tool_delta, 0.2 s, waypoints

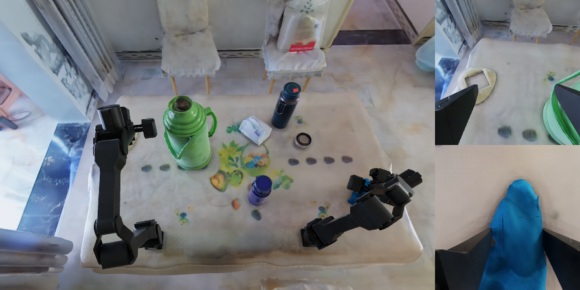R 607 956 294, 14 94 32, 92 0 -40, 52. L -315 690 452, -14 65 75, 99 3 16, 86. Camera 976, -1 88 47, 100 1 0

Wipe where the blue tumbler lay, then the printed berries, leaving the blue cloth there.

R512495505500500500498 L500500500500500500500
